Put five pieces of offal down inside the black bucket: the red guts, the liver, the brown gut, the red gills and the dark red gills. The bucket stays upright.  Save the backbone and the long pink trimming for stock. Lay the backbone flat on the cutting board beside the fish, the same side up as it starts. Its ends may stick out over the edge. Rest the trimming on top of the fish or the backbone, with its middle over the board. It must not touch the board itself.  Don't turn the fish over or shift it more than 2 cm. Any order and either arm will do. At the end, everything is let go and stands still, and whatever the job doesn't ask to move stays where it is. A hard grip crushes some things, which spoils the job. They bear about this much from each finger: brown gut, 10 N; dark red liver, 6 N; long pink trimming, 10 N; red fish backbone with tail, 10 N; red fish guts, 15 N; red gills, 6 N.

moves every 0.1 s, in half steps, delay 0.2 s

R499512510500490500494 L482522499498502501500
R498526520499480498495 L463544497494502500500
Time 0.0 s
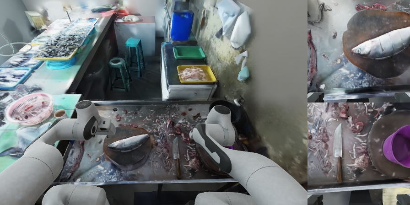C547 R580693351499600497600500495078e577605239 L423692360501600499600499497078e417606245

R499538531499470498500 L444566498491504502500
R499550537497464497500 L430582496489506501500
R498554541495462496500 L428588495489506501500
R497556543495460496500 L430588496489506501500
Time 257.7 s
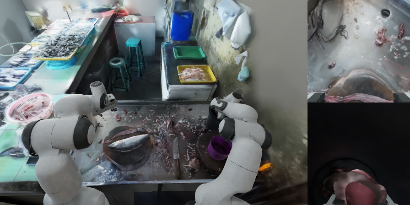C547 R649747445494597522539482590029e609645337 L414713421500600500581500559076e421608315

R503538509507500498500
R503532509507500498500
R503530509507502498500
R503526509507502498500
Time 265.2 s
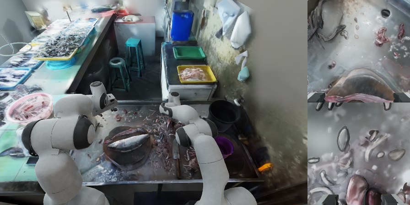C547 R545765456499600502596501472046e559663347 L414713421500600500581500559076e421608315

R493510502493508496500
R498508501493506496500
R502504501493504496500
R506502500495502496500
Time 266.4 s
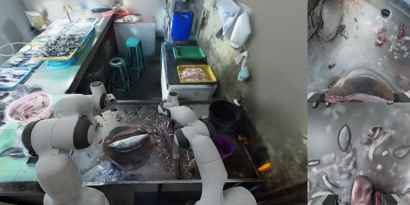C547 R543767456501600500595499468046e558667348 L414713421500600500581500559076e421608315

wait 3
R503516497
R504534495
R506550493
R506554495
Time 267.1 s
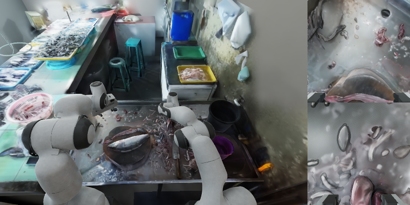C547 R544769456501600499595499468046e558668348 L414713421500600500581500559076e421608315

R504548501
R504540507
R503532511506500502500
R502526513506502502500
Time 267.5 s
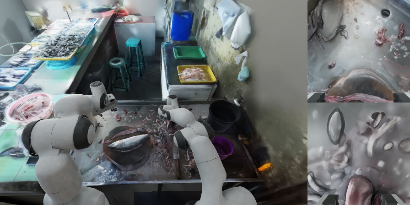C547 R544776453502600497595497468046e558672349 L414713421500600500581500559076e421608315

R502522513507502504500
R502520513507500504500
R502518513508500502500
R503516511506500502500
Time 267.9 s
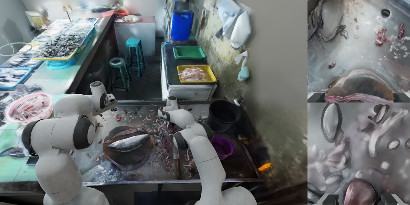C547 R544779453502600497595497468046e558675349 L414713421500600500581500559076e421608315

R501514511506500502500
R501512511506500502500
R503510511505500504500
R503508511505500504500
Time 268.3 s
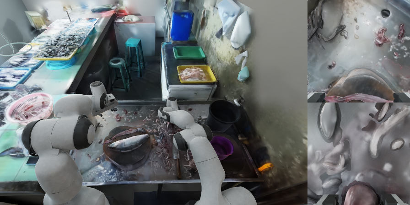C547 R544781454502600497595497468046e558677349 L414713421500600500581500559076e421608315

R503506511505500504500
R502504509505500504500
R502502509505500504500
R502502509
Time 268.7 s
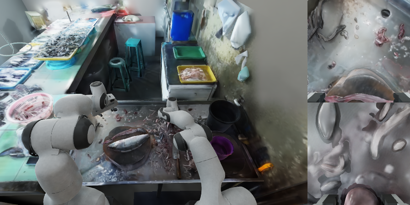C547 R544782454502600497595497468046e558677349 L414713421500600500581500559076e421608315

R500502506
R499504504
hold
hold
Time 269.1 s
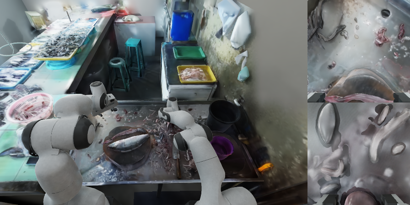C547 R545782455501600499594499467046e558678349 L414713421500600500581500559076e421608315

hold
hold
hold
hold
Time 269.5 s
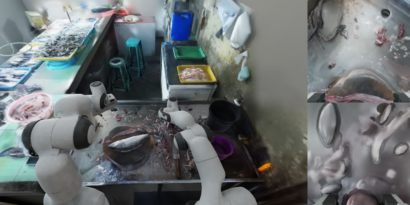C547 R544782455500600500594500467046e559678349 L414713421500600500581500559076e421608315

hold
R502498499501500498479
R501498498501500498479
R501498498501500498492
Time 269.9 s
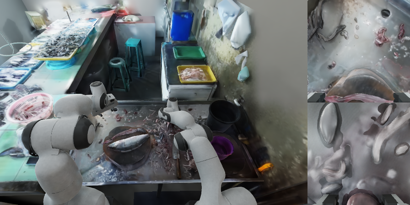C547 R544782455500600500595500468033e559678349 L414713421500600500581500559076e421608315

hold
hold
hold
hold
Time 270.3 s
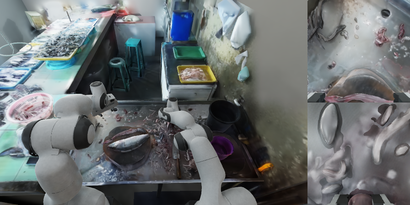C547 R544782455500600500595500468023e559678349 L414713421500600500581500559076e421608315

hold
hold
hold
hold
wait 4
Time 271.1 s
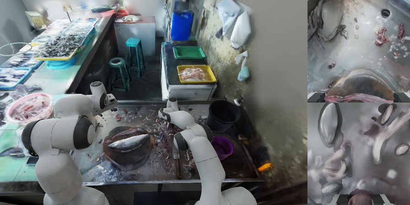C547 R544782455501600500595499468023e559678349 L414713421500600500581500559076e421608315

hold
hold
hold
hold
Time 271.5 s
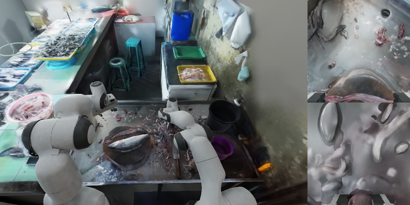C547 R544782455501600500595499468023e558677349 L414713421500600500581500559076e421608315

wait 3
R500470500
R498438499
R492396491498502501500
R486364483498504501500
R475346465496512501500
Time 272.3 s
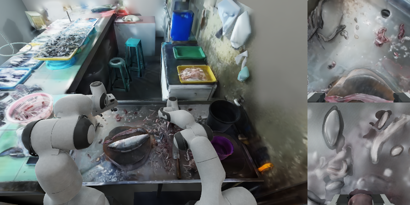C547 R544776456501600501595500468023e558672348 L414713421500600500581500559076e421608315

R467342450494518500500
R458346437492522500500
R456354430492524500500
R452360425492526500500
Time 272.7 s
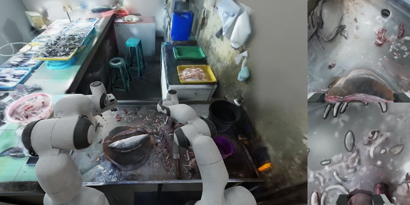C547 R539753454500600503592501460023e556656344 L414713421500600500581500559076e421608315

R450366422492526500500
R437382412492528500500
R426396405494528500500
R422430404494524500500
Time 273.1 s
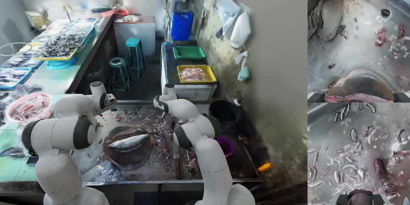C547 R530732446500600502585501448023e552640335 L414713421500600500581500559076e421608315

R426456407494522500500
R432476413494518498500
R456490439496514499500
R456494445498512499500
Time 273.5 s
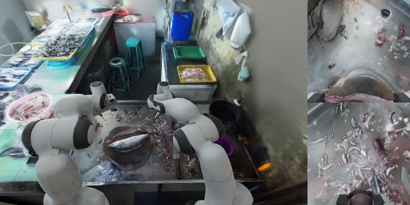C547 R517723433500600500578500438023e549629326 L414713421500600500581500559076e421608315

R451496448500512500500
R440496442500514500500
R449496453502510501500
R445496452502510499500
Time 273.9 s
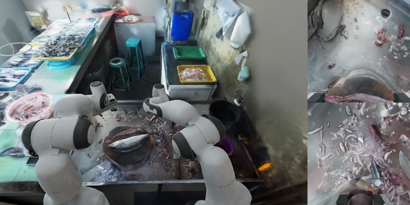C547 R510723425500600498573499432023e547626321 L414713421500600500581500559076e421608315

R444496452502512499500
R435496445502514501500
R446494457502510501500
R444494456502510501500
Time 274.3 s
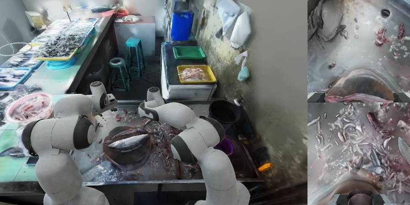C547 R501723416501600498569498427023e544623317 L414713421500600500581500559076e421608315

R443494454504512501500
R434494449504514501500
R446496459504510501500
R442496456502510501500
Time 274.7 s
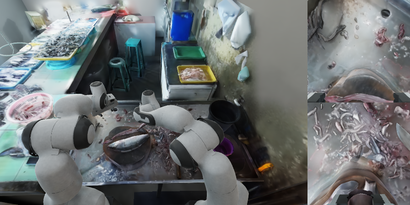C547 R492723408500600498564498423023e542622313 L414713421500600500581500559076e421608315

R441498453502512501500
R434500449502514501500
R445500461502510501500
R442508457504510501500
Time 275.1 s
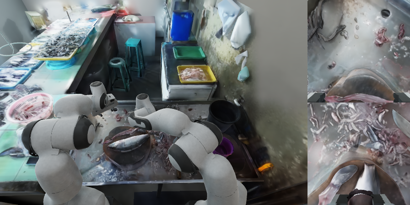C547 R484723400501600498558498419023e540621310 L414713421500600500581500559076e421608315

R440518457504512501500
R437524454502512501500
R444522462502510501500
R451530475502508501500
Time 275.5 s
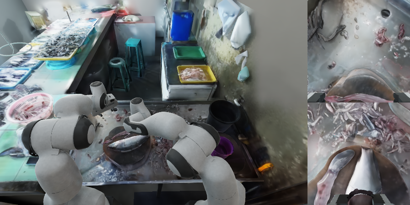C547 R476725393501600498553498415023e537620307 L414713421500600500581500559076e421608315

R462536487501506502500
R466540494
R470542497501504502500
R469538499
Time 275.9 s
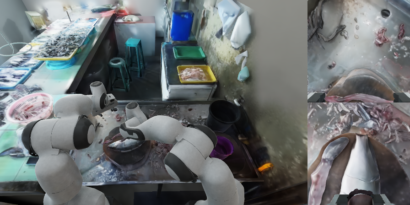C547 R471728388501600498549498413023e535621305 L414713421500600500581500559076e421608315

R469532499
R469528499
R470526502
R470526502501502504500
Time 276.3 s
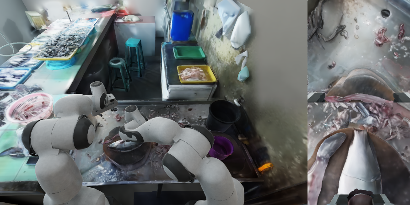C547 R470732386502600499548498412023e534622306 L414713421500600500581500559076e421608315

R470524502
R472520502
R474516503
R477514506
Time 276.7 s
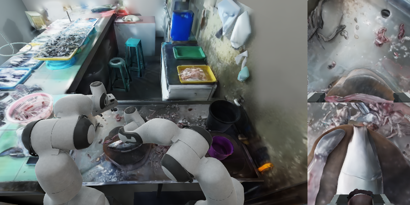C547 R469734385502600499547498412023e533623306 L414713421500600500581500559076e421608315

R479512506
R481510507
R485506508
R489504509
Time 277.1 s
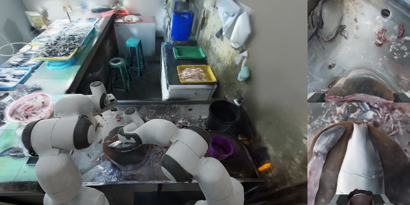C547 R467736385501600499547499412023e532624306 L414713421500600500581500559076e421608315

R493500508
R498500508
hold
hold
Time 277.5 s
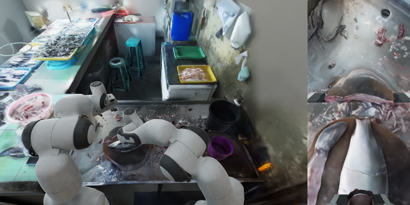C547 R466736386500600499547500412023e531625307 L414713421500600500581500559076e421608315

hold
R501498496
R501498496
R501498496
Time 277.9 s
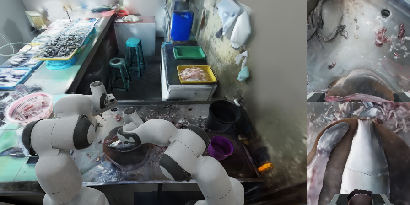C547 R466736387500600499547500412023e531626307 L414713421500600500581500559076e421608315

R503498497
R503498497
R503498497
R503498497
R503498497
R503498497
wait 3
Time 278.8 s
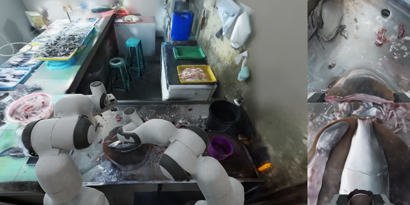C547 R466736386500600499547499412023e531626307 L414713421500600500581500559076e421608315

hold
R501514498500508500500
R501532498500516500500
R501546498500522500500
R502554499502522499500
R499552502502520499500
R496548505506514500500
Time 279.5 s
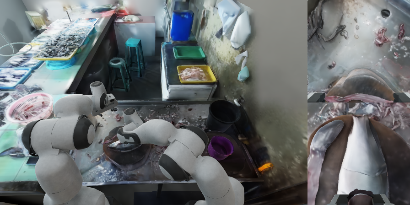C547 R466740385500600496541497409023e530627308 L414713421500600500581500559076e421608315

R494540507506510500500
R493534508508506500500e473522494
R491532508508504502500e473522492
R491532510508504502500
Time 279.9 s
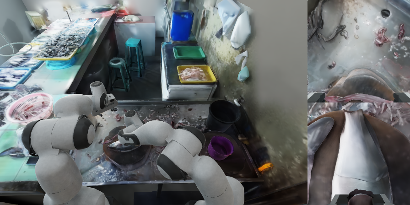C547 R467745385501600495537496407023e528629309 L414713421500600500581500559076e421608315

R493526510508502500500
R496524513508500500500
R495520515508500500500
R495518515508500500500
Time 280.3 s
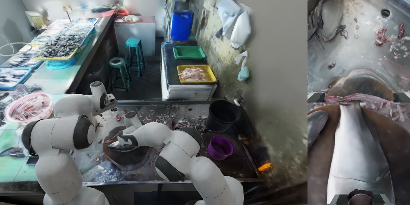C547 R466747384500600495536495407023e527630308 L414713421500600500581500559076e421608315

R495516515508500500500
R493514515508500500520
R493514515508500500520e480514492
R493514515508500500511
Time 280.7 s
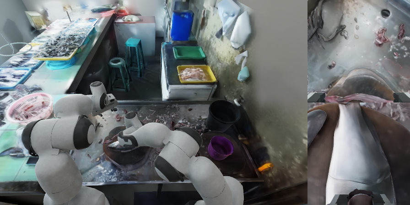C547 R467748384500600495536495407032e526631308 L414713421500600500581500559076e421608315

R494512513508498500500
R495510509
R496506505
hold
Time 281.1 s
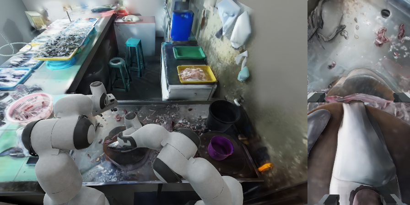C547 R466749385500600499536499407044e524632307 L414713421500600500581500559076e421608315

hold
hold
hold
hold
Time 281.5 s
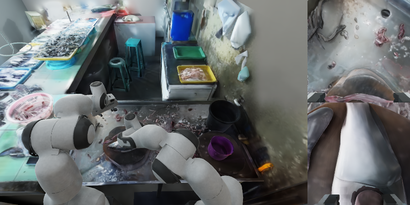C547 R466750386500600500536500407044e524633307 L414713421500600500581500559076e421608315

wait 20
R504468495
R502438494
R501396490
R501364490
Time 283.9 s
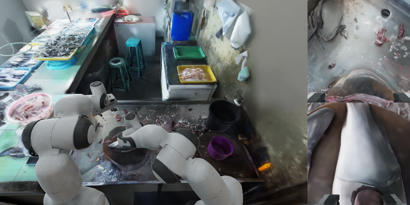C547 R465748386499600499536500407044e525631306 L414713421500600500581500559076e421608315

R493348481501502496532
R485346473501502496532
R477352464502504494520
R472358462502504494500
